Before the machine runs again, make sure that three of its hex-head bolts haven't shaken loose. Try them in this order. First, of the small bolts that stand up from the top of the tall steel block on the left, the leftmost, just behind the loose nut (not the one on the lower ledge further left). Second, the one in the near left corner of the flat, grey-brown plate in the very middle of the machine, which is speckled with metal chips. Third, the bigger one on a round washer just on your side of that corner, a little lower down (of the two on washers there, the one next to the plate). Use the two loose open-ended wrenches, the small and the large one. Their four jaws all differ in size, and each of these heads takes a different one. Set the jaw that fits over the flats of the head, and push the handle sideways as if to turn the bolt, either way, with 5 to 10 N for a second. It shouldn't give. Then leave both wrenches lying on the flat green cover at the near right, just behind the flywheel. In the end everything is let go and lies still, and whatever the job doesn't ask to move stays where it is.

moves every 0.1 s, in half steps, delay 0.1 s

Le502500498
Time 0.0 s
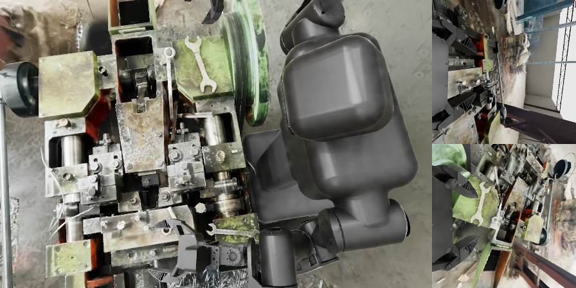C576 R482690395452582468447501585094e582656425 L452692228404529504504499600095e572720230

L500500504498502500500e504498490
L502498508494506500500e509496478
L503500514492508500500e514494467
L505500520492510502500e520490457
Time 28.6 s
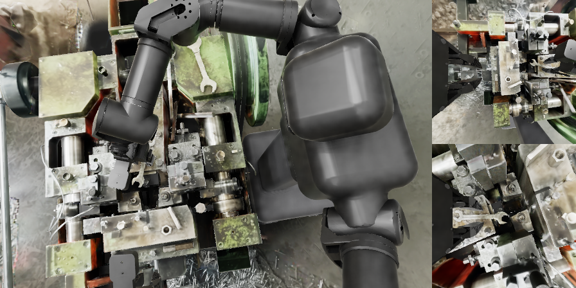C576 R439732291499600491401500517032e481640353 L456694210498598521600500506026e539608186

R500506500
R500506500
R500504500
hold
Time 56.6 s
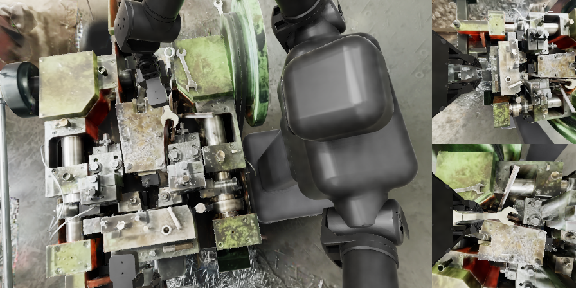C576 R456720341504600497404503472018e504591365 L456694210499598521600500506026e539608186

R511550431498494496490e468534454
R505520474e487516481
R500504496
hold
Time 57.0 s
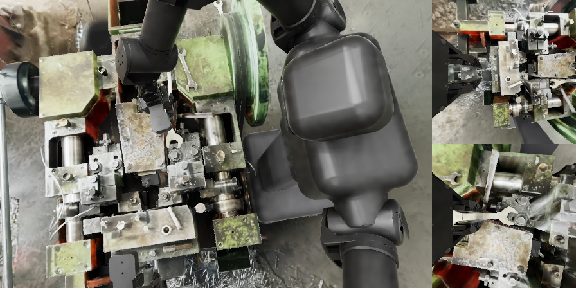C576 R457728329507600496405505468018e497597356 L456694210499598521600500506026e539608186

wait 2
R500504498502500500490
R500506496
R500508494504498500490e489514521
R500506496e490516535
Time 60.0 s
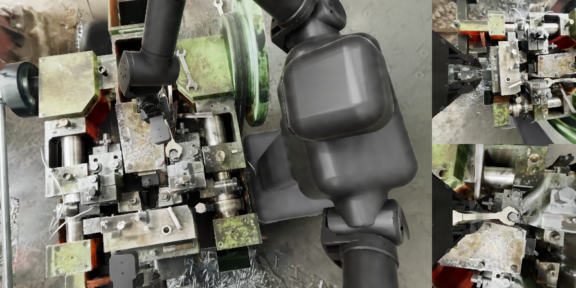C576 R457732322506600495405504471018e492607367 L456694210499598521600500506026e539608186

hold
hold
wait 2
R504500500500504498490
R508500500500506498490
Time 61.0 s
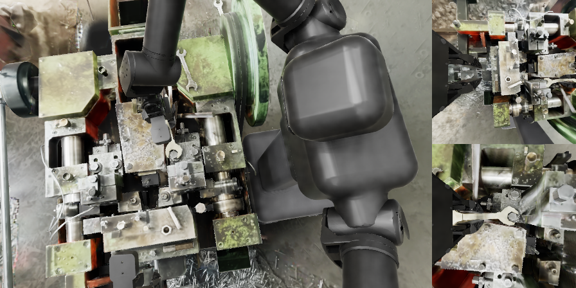C576 R458733322506600494403504475018e492609369 L456694210499598521600500506026e539608186

R512500499
R514502499500504498490
R516502499
R516502499500504498490
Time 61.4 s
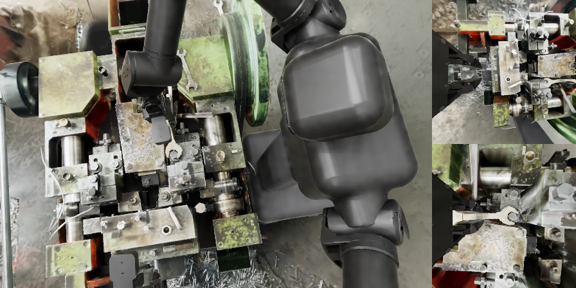C576 R458733322505600494403503477018e492608369 L456694210499598521600500506026e539608186

R514502499
R514502499
R514502499
R514502499
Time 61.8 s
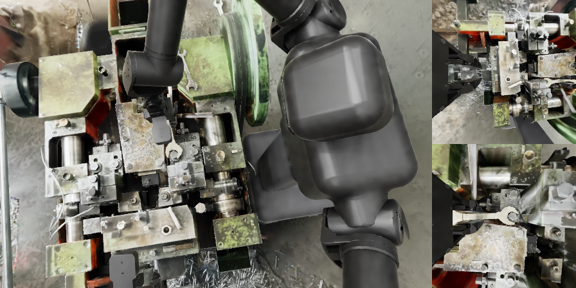C576 R459733322504600494402503478018e492608370 L456694210499598521600500506026e539608186

R512502499
R512502499
R514502499
R512502499
R512502499
R512502499
R512502499
R512502499
R512502499
R512502499
R512502499
R512502499
R502498498500494496490
R490496498500486496490
R490498498500490496490
R496494502
R498488506
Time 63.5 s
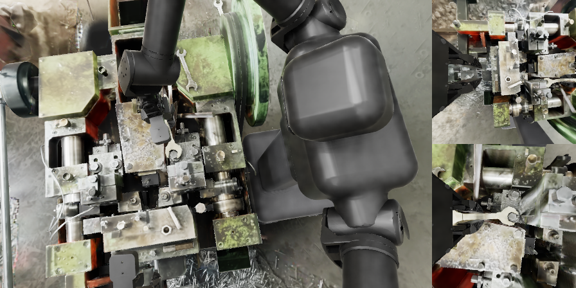C576 R457732322507600494404505472018e492608370 L456694210499598521600500506026e539608186

R498478508
R498472510
R507452522
R518432533
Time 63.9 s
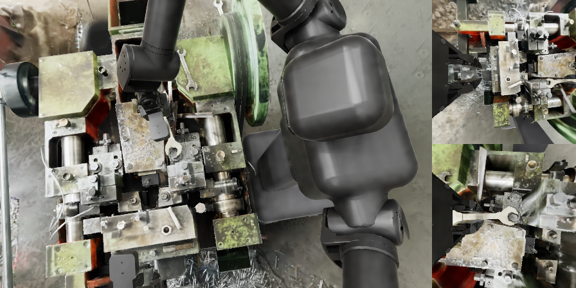C576 R458728324508600494404506472018e494606371 L456694210499598521600500506026e539608186

R511452521
R500484508
hold
hold
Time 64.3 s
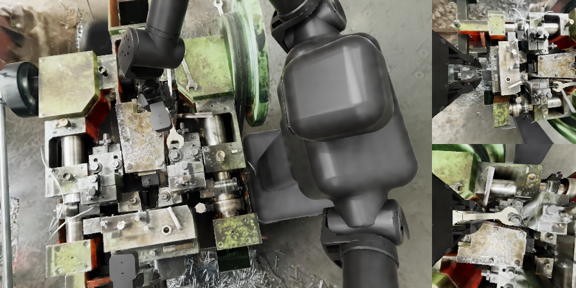C576 R460721327508600494404506472018e498601376 L456694210499598521600500506026e539608186

hold
hold
R494496508500498502490e504496502
R488492535502498506490e513490513
R483486569504500508490e525482529
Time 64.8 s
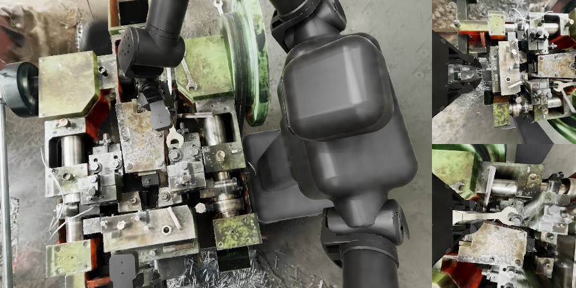C576 R459720329506600494404504471018e500600377 L456694210499598521600500506026e539608186

R485482599506500508490e540476544
R494480620506498508490e553474556
R510482630504498508490e563476563
R530486631502498504490e573480569
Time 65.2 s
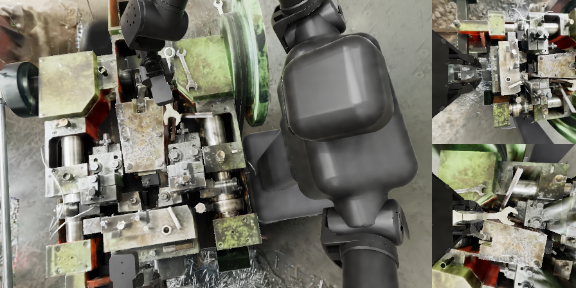C576 R457717349500600498405499469018e508596386 L456694210499598521600500506026e539608186

R552492620498496500490e578488572
R571502603494494496490e582496572
R588512578492492494490e579506568
R597518553488492493490e575514562
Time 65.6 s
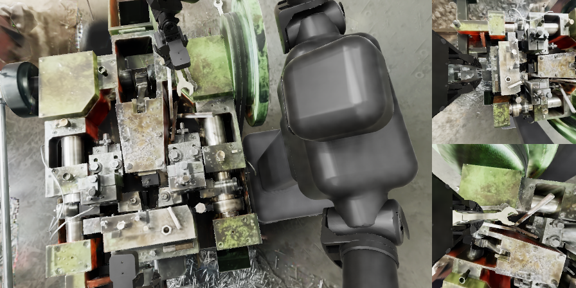C576 R468716372500600496407499463018e523594401 L456694210499598521600500506026e539608186

R597522527486490491490e569522555
R589524510486490491490e558526547
R576520494486490493490e546524538
R558514491488492495490e533520526
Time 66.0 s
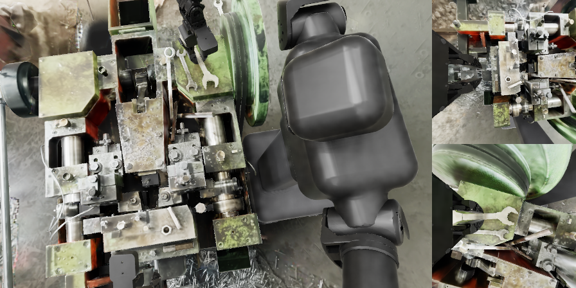C576 R487721377507599487410500456018e536598411 L456694210499598521600500506026e539608186

R536508492492494496490e519512515
R514504497e506504506
hold
hold
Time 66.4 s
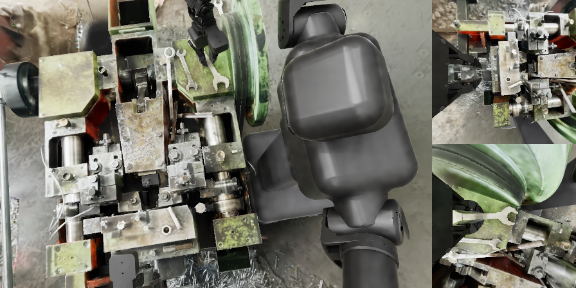C576 R493723376509598482412500453018e540601414 L456694210499598521600500506026e539608186

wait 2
R502502500
R500506500
R500508500
R500508500
R500508500
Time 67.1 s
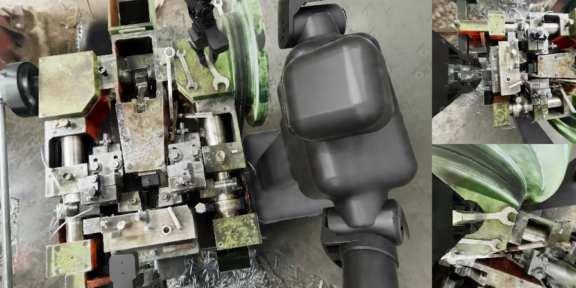C576 R494724376509598482412500452018e540601415 L456694210499598521600500506026e539608186

R500508500
R500508500
R500508500
R498506500
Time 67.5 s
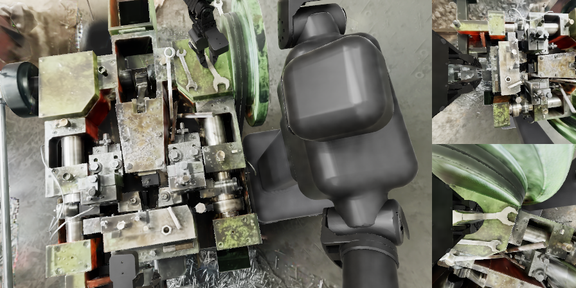C576 R494725376509598482412500453018e539602415 L456694210499598521600500506026e539608186

hold
hold
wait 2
R500500500502500500514
R500500500502500500513
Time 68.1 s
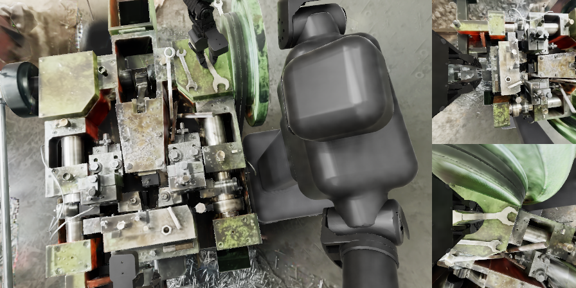C576 R493726376509598482412500453019e539603415 L456694210499598521600500506026e539608186

R502500498500500500511
hold
hold
hold
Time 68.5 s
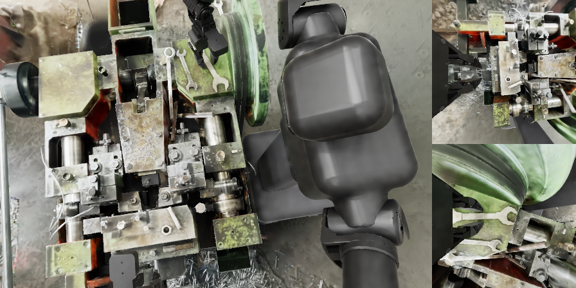C576 R493726376509598483412500452030e539603415 L456694210499598521600500506026e539608186

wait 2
R500488500
R500476500
R498442500
R498416500
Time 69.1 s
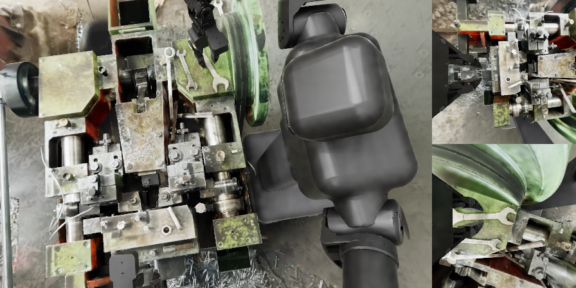C576 R494722376510598482412500453030e541600414 L456694210499598521600500506026e539608186

R494404502
R496406502
R494444502
R492482502
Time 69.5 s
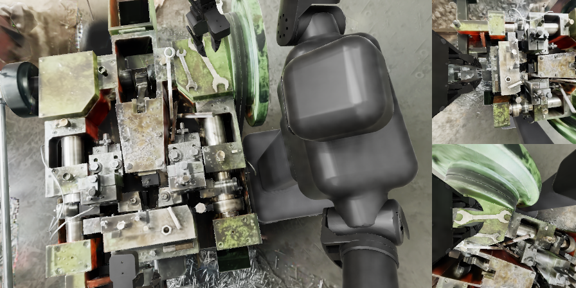C576 R494704376510598482412500453030e550591408 L456694210499598521600500506026e539608186

hold
hold
hold
hold
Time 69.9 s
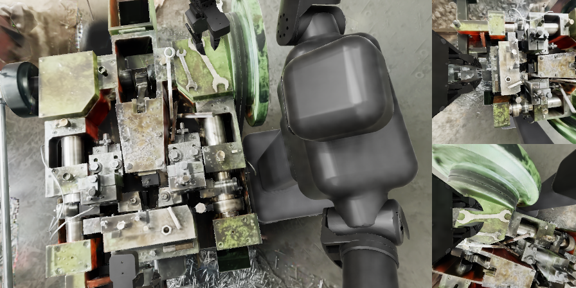C576 R494703376509598483412500453030e551591408 L456694210499598521600500506026e539608186

hold
hold
hold
hold
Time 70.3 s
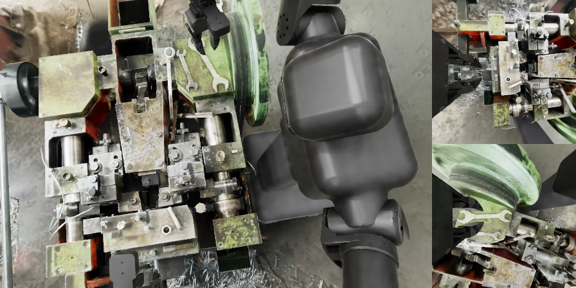C576 R493703376509598483412500453030e551591408 L456694210499598521600500506026e539608186

hold
hold
hold
hold
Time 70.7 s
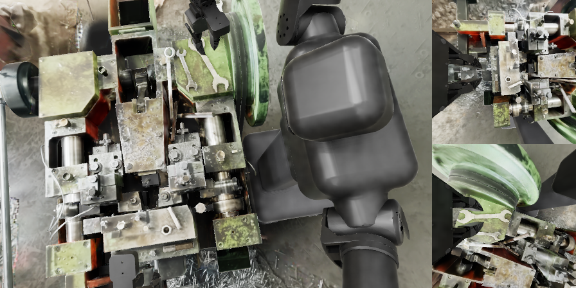C576 R493703376509598483412500453030e551591408 L456694210499598521600500506026e539608186

done
